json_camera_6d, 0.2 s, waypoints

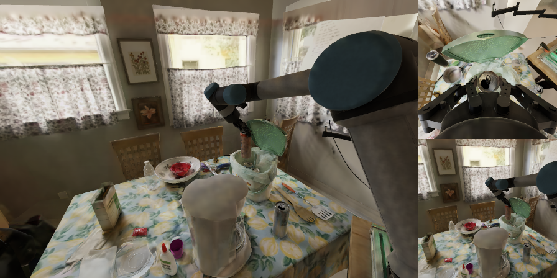R 190 -35 828, 63 62 47, 31 36 -88, 54. Camera 663, -7 -93 -36
{"arm": {"position": [0.190, -0.035, 0.828], "rotation": [0.715, -0.698, -0.032, 0.308, 0.356, -0.882], "gripper": 0.054}}

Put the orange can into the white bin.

{"arm": {"position": [0.184, 0.006, 0.854], "rotation": [0.712, -0.701, -0.021, 0.318, 0.350, -0.881], "gripper": 0.054}}
